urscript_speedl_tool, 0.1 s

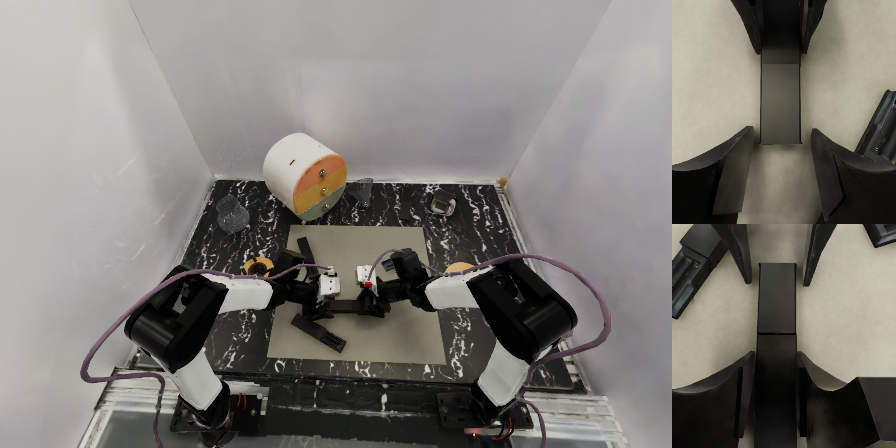R 44 792 336, -88 47 0, 0 0 100, 34. L -36 795 335, 83 55 1, 0 0 -100, 49. Camera 817, -2 78 62, 100 3 0

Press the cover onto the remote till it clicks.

speedl(in_tool([0.000, 0.000, 0.000, 0.00, 0.00, 0.00]), a=5) # right
rq_move(203) # right
speedl(in_tool([0.065, -0.001, -0.057, 0.03, -0.14, -0.04]), a=5) # left
rq_move(116) # left
